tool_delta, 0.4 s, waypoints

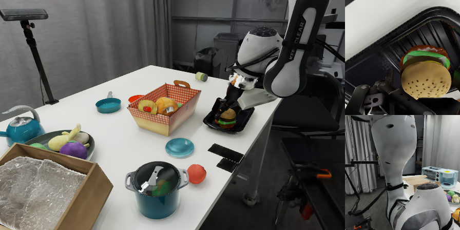R 199 421 737, -14 95 30, -90 0 -43, 88. Camera 459, -1 48 87, 100 2 0

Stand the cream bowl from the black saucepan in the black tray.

R498499471500500500500
